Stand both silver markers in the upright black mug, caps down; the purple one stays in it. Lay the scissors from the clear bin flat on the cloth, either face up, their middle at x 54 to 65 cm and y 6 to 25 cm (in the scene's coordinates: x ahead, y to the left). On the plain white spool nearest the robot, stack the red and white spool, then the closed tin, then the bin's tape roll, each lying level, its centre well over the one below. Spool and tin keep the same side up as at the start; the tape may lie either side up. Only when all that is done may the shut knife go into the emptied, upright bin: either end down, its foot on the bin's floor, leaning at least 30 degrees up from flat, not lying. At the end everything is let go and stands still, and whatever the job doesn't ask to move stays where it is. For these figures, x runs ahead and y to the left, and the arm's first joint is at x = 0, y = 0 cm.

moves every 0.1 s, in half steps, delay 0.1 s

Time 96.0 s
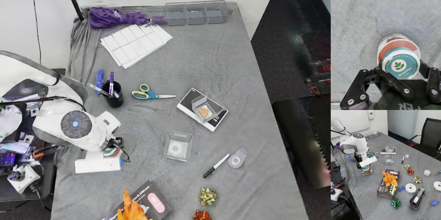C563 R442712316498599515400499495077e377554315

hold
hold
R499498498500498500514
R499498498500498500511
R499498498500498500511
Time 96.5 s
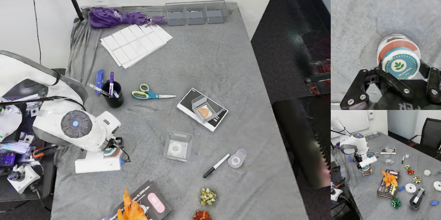C563 R442712316498599514400499495083e377554315

R499498498500500500505
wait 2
R500470500
R500444500
R522426501499510503500
R540418502501518506500
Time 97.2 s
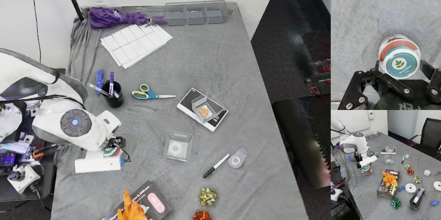C563 R444708315499599514400499496088e376553317

R565432503501528509460
R581450508502536511460
R580470513502536511460
R584486513503536512460
R589498510504538514464
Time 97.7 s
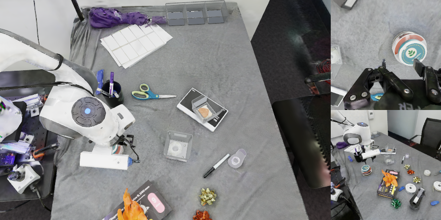C563 R457696315498599512401496515055e375551321

R582506505504536514474
R590510503504538514484
R593512503502540515494
R585514503502536515500
R591514504502536515500
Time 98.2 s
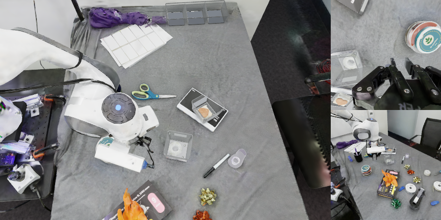C563 R472694315495599512408491537029e382556319

R594514502502538515500
R587514502504536514500
R592514502502536515500
R594516502502538515500
R587516502502536515500
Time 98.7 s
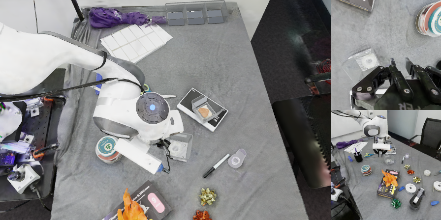C563 R488692315492599513419486557029e392564319

R586522505501534513500
R579528504501532513500
R570532505503528512500
R560532504503524512500
R544532504503520510500
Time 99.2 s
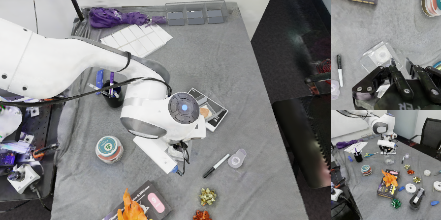C563 R501692315490599514431483571029e400573319

R531536505503514510500
R520540507502512508500
R514542508502510508500
R510542508504508507500
R507540508504506507500
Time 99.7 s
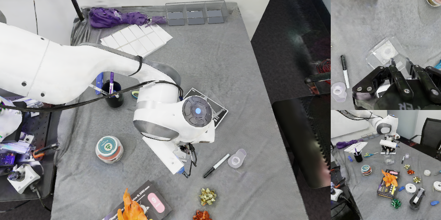C563 R506695316489598515436482575029e405579319

R507540508504506507500
R507538508502506508500
R502532508502506508500
R500528507503504505500
R497524507503504505500
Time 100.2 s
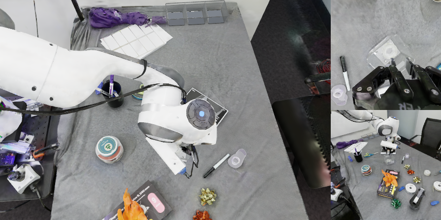C563 R508698316489598515438481576029e406582319

R496520505503504505500
R496520505503504505500
R496520505503502505500
R496520505
R499516505
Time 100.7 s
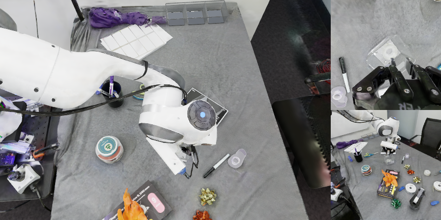C563 R507699316487598516439480577029e407583319

R500508504
hold
R501494502
R500494500
R498496501
